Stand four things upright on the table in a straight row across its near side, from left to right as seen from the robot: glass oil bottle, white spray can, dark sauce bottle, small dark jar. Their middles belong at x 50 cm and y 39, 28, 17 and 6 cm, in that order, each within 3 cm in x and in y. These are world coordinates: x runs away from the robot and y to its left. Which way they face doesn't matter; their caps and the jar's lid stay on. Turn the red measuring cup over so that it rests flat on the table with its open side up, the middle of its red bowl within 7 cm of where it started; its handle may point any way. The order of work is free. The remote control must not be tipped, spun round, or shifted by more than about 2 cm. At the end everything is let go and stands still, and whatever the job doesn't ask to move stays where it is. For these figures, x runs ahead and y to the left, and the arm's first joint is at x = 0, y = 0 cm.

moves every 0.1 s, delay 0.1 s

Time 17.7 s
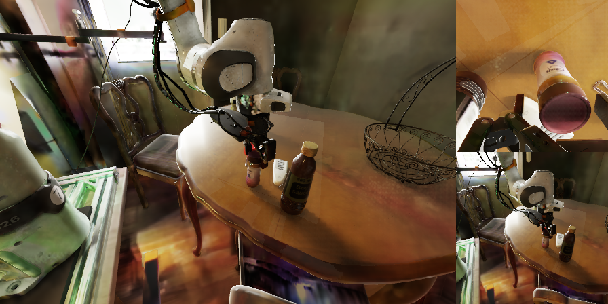C533 R524579357514599507452500588077e447433314

R491456527499495502511
R491469539499494502510
R493481545499493502500
R494492542499494503500
R497502541499493503500
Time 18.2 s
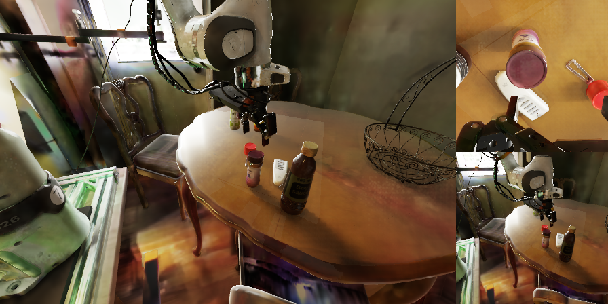C533 R523568371514599509445500584088e443431315

R500510542498493503500
R501514540498493503500
R501519542498493503500
R501521541498494503500
R502521538498494503500
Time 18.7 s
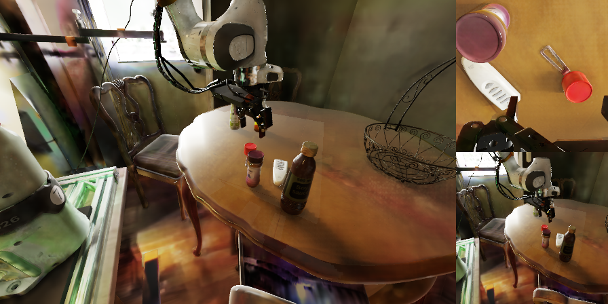C533 R523573384513599510439500579088e447434320

R502516529499496503500
R502514524499496503500
R502511520499497502500
R501508519499497502500
R500507518499497502500
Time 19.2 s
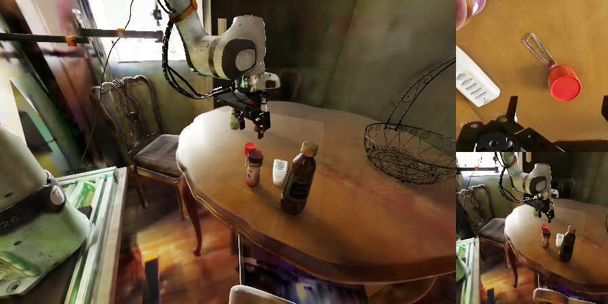C533 R524579393512599510435500576088e452440326

R500505516499497502500
R499504512
R499503510
R499503510
R498503510499498502500
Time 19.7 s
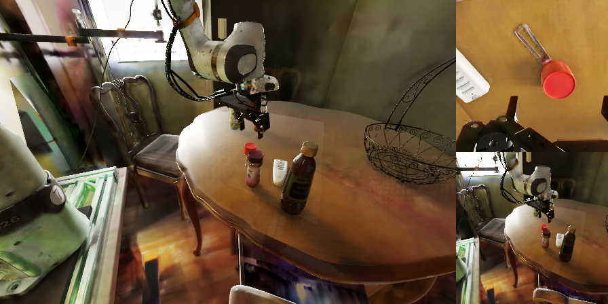C533 R525581397512599510433500575088e454442329

R498503510
R498501507
R498500505
R498498504
R498497503
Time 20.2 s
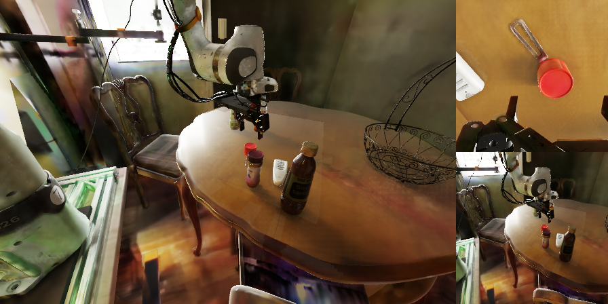C533 R525582399512599510432500574088e455444330

R497497502
R497497502
R497498501
R498498500
hold
hold
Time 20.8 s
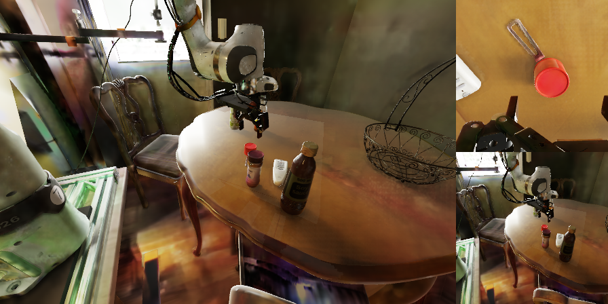C533 R524582400510599509432500573088e455444330

hold
hold
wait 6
R502514502
R504528505
R505537506500500500495
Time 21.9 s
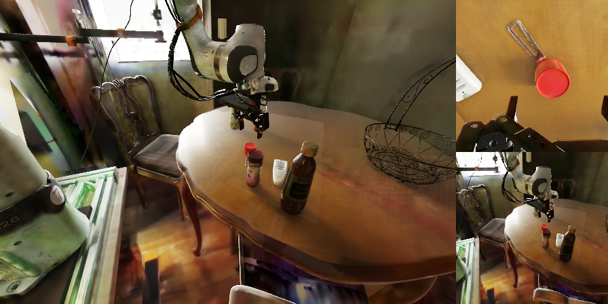C533 R523584399509599509432500574088e457446331

R508543509501500499495
R511538510
R512531509501500497500
R512523508501500497500
R512517507501500497500
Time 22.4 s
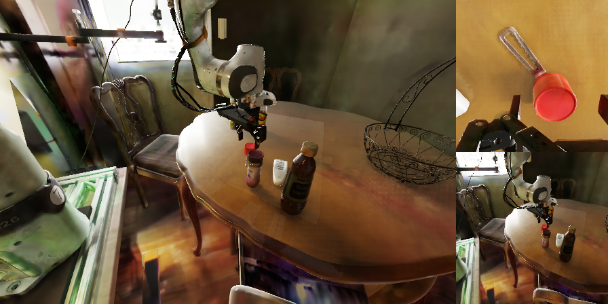C533 R524595400507599508432498573083e461451334

R510512506501500496500
R509509505501500496500
R508507504501500496460
R508505504501500497460
R508504504501500497460
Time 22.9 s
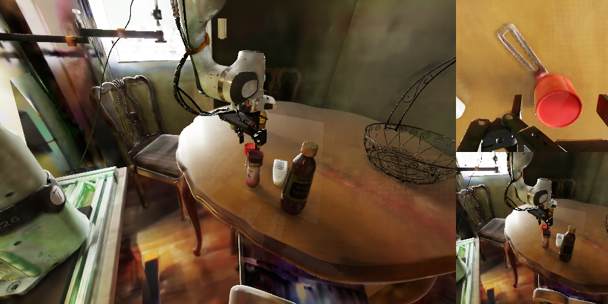C533 R524598401507599509432498573070e462453335

R508504504501500497460
R507504504501500497460
R506504503500500497460
R503504502500501498460
R502504501500501499460
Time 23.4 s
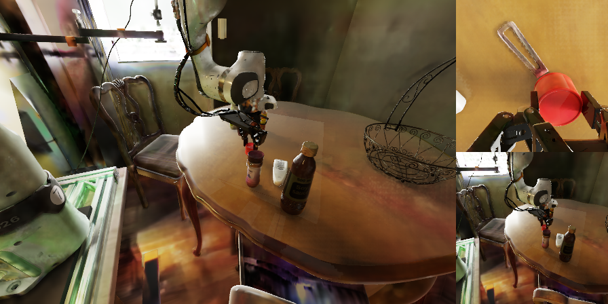C533 R526597402510599509432500573049e462454336

R501504500
R500504500
R500504499
R500504499
R498496497
R496487495
R496474495
R496460495
R495455495
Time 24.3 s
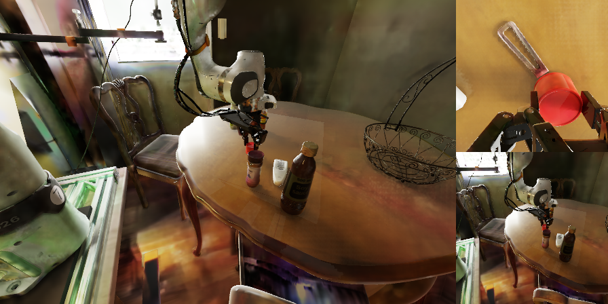C533 R527595403511599510432500573049e461452336

R492455493
R488466490
R486477490499500503490
R485486490499500503490
R485490491499500503490
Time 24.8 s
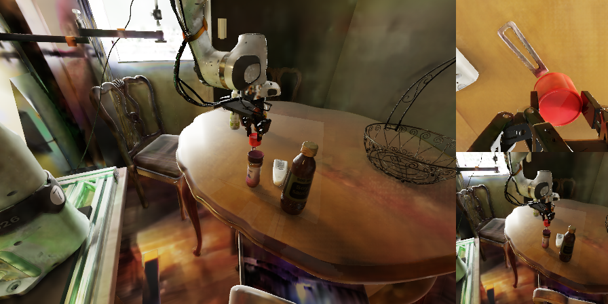C533 R529587403513599510432501573049e458448333

R486491492499500503490
R487490493499500503490
R489490494499500503490
R492491495
R496494496
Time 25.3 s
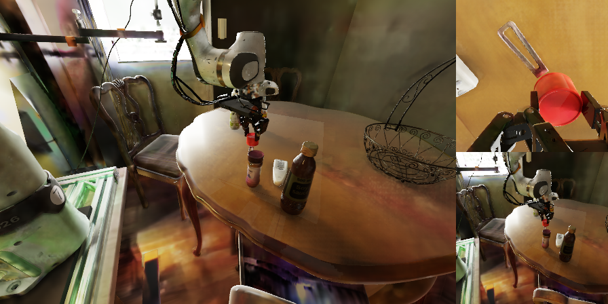C533 R526585402511599509432501573049e457446332

R498498498
hold
R501503501
R501503502
R502503502
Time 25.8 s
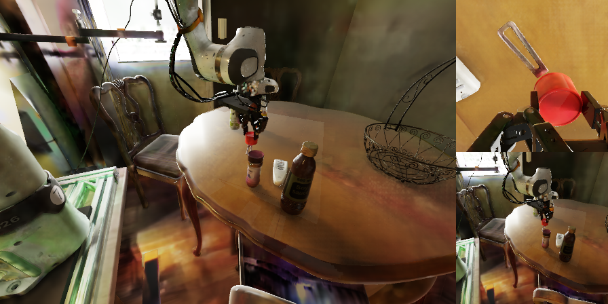C533 R525584400510599509432500574049e456445331

R502503502
R502503502
R502503502
R502502502
R503502503
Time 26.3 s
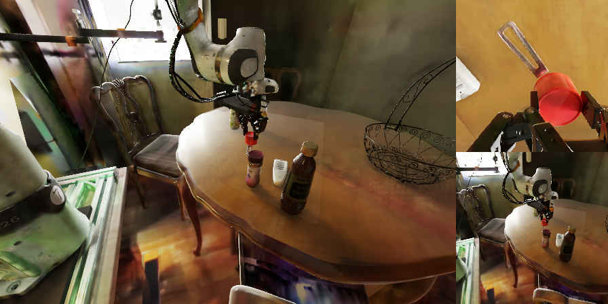C533 R525584400510599509432500573049e456445331

R503501503
R503500503
R503500503
R502500502
hold
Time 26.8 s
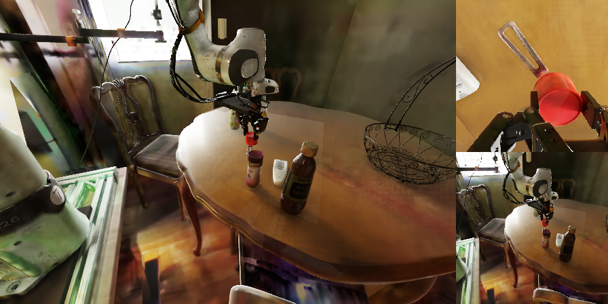C533 R525584401510599509432500573049e457445331

hold
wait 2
R500500500500496500490
R500500500500491500490
R499500499500485500490
R500500499500481500490
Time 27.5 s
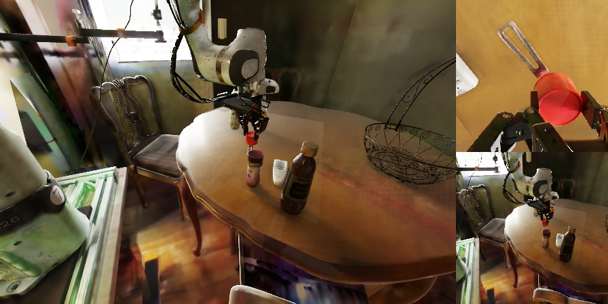C533 R525584401509599510425500566049e458446330

R500500498500478500490
R500500497500476500490
R499500497500474500490
R499500497500474500490
R498500497499473500490
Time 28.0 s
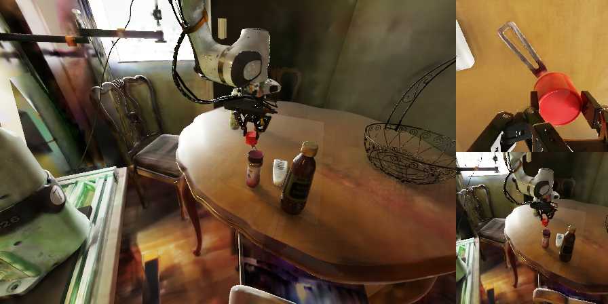C533 R525584401506599513410500544049e460446327

R498500496499473500490
R498499496499473500490
R499499496499473500490
R500499496498473500490
R500500496498472500490
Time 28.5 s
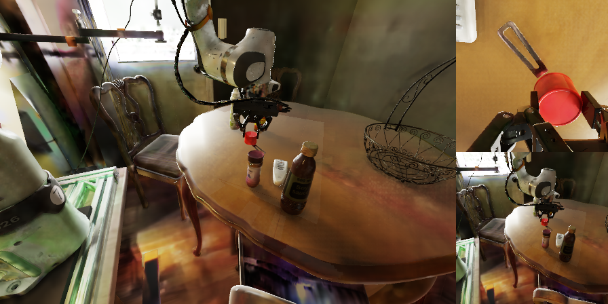C533 R525584401501599516401499512049e463447324

R500500497498472500490
R500501497498472499490
R501501496498472499490
R501501496498472499490
R501501496498472499490
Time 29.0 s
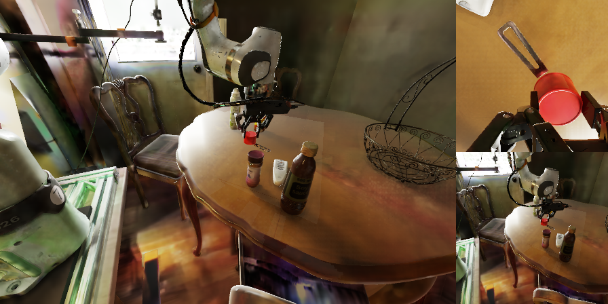C533 R524584401496599515402499478049e466448321

R501501496498472499490
R501501496498472499490
R501501496498472499490
R501505496498474499490
R501509496498477499490
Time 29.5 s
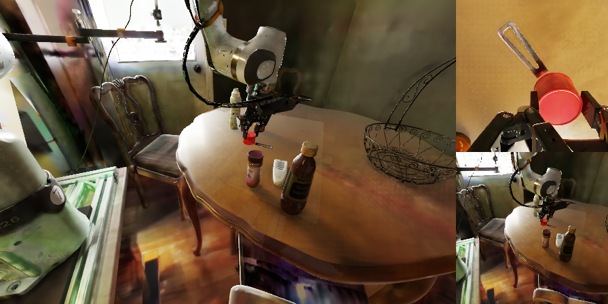C533 R524584400491599513417500445049e469450319

R501518496498482499490
R501523496498486499490
R502521496498490499490
R503520497498494499490
R504517498499496499490
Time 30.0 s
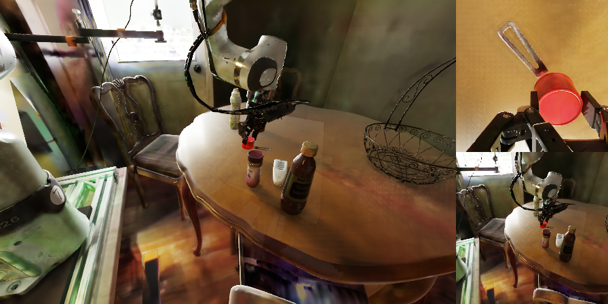C533 R523590400489599511425499434049e472454319

R505516498499497498490
R506515497499498497490
R506512497499499497490
R506511497499499497490
R506511498499499497490
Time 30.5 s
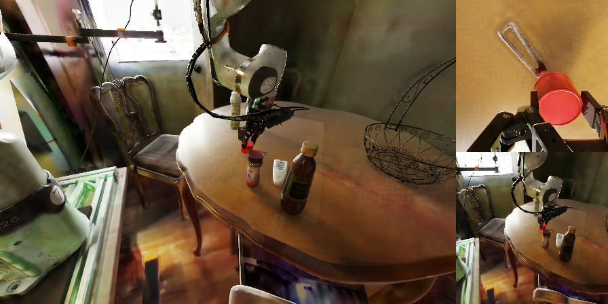C533 R522594400487599511426498433049e474457319

R507510498499499496490
R507509498499499496490
R507509498499499496490
R506507498499499496490
R506506498499499496490
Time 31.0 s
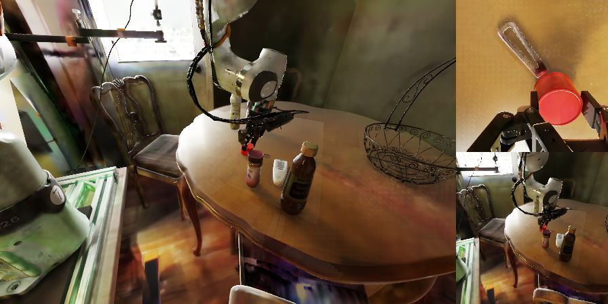C533 R523596400487598512426498433049e475458319

R506505499498499496490
R506504498498499496490
R505504498498499496490
R505504498498499496490
R504503499499499497490
R502502500
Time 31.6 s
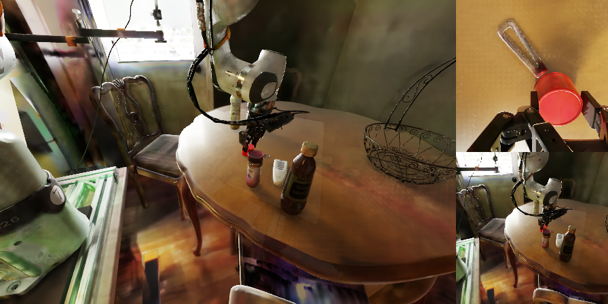C533 R524597399489599510427499431049e475458320

hold
hold
hold
hold
R500503499
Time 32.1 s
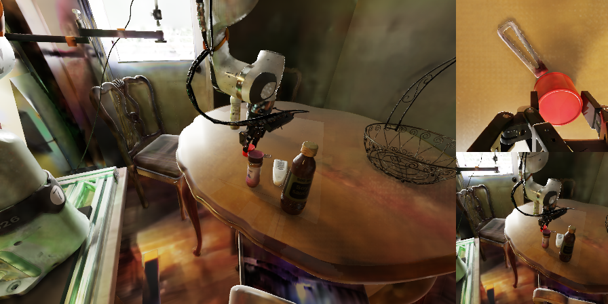C533 R524597399490599510427500432049e475458320

R500506499
R499505499500500500528
R499505499500500500528
R499505499500500500528
R499504500500500500521
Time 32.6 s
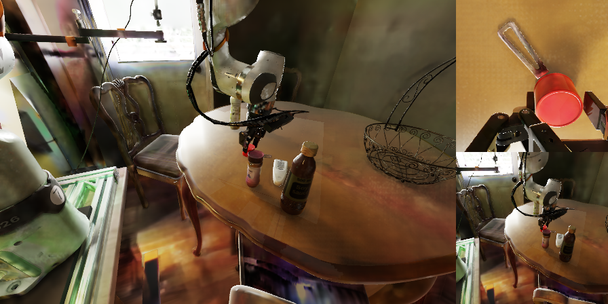C533 R524599399490599510427500432071e476459320

R499501500500500500511
hold
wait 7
R500488499
R501478498499500499500
R500470498496499496500
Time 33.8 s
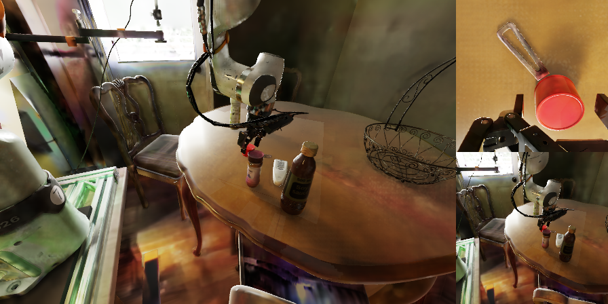C533 R526597400492599511426501432077e474457321

R496466497493498493500
R490473496489496489511
R485482495485495486511
R483492493482494483509
R483497493481494481500
